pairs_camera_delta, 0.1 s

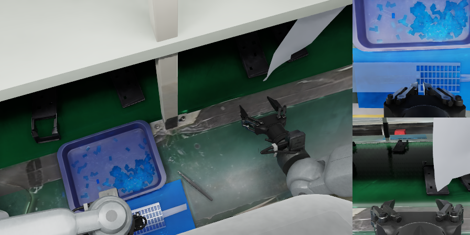R 231 -45 1077, -27 -63 73, 95 -29 11, 89. L -129 302 1008, 0 31 95, 96 -28 8, 13. Camera 1092, 0 -31 -95

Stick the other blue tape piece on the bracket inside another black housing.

R: position x=+9 y=-9 z=+11 rotation rx=+0.7 ry=+0.5 rz=+0.2 grip=+1 | L: position x=-1 y=+1 z=+0 rotation rx=+0.0 ry=-0.1 rz=+0.0 grip=+1
